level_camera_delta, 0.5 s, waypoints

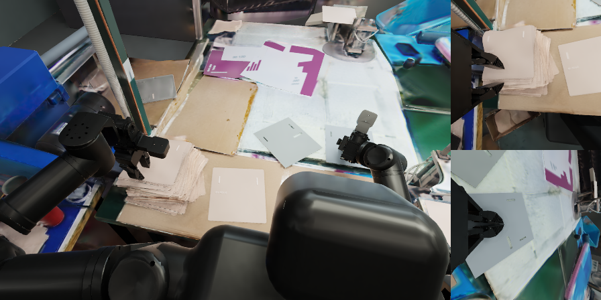R 489 781 636, 35 72 60, 86 0 -51, 0. L -270 691 460, 2 100 9, -24 9 -97, 36. Camera 802, 0 78 62, 100 0 0

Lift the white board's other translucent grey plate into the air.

R495502474499500500500 L500500500500500500501
